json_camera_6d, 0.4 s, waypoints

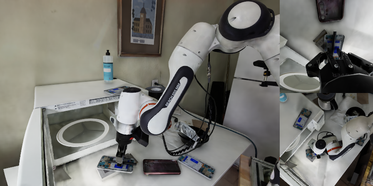R -88 310 625, -17 94 30, -11 29 -95, 36. Camera 524, 4 -96 -29
{"arm": {"position": [-0.088, 0.310, 0.625], "rotation": [0.979, 0.195, -0.058, -0.114, 0.287, -0.951], "gripper": 0.036}}

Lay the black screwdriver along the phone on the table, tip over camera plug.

{"arm": {"position": [-0.088, 0.311, 0.625], "rotation": [0.979, 0.197, -0.058, -0.114, 0.286, -0.952], "gripper": 0.000}}
